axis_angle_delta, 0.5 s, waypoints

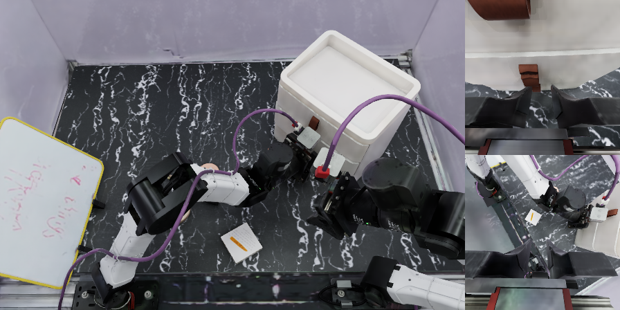R 100 -137 276, 41 70 -58, 86 -50 0, 35. L 340 -178 66, 64 -72 -27, -75 -66 1, 44. Camera -180 0 950, 51 2 -86, 0 -100 -3

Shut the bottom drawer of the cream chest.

right position: 0.0 0.0 0.0; rotation: -0.79 0.61 -0.07 0.1; gripper: 3.5
left position: 1.4 -0.2 -1.5; rotation: 0.97 0.11 0.21 1.0; gripper: 4.5
